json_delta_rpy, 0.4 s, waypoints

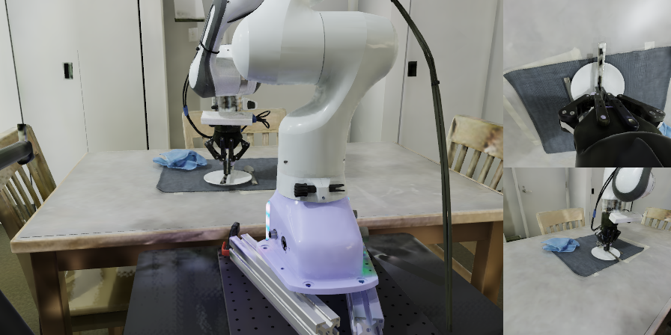R 531 91 40, -3 2 -100, 22 97 1, 8. Camera -677 201 401, 95 -14 -28, -15 -99 0

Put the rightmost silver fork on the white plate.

{"arm": {"position": {"x": 8.9, "y": -2.6, "z": -13.6}, "rotation": {"roll": -1.3, "pitch": -1.8, "yaw": -0.5}, "grip": 0.24}}
